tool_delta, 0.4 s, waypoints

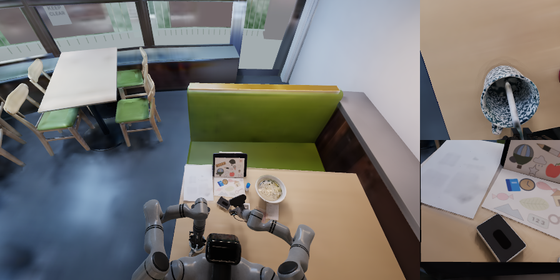R 182 1225 456, -18 87 45, 93 0 38, 34. L -41 1159 234, -8 96 -28, 96 0 -27, 10. Camera 1288, 2 76 65, 100 -2 0

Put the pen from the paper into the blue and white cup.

R502498502500500500501 L503501512500500500490
